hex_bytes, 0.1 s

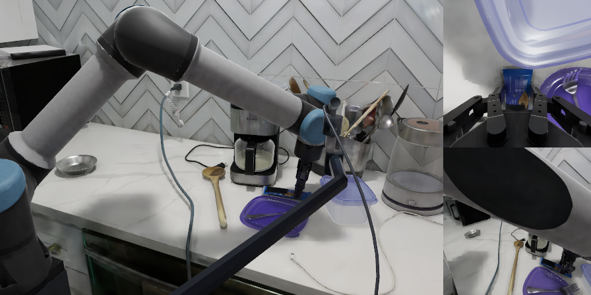R 224 519 964, -13 99 3, -27 0 -96, 41. Camera 544, 0 37 93, 100 0 0

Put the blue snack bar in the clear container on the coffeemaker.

7FF7FE7FB800800800839
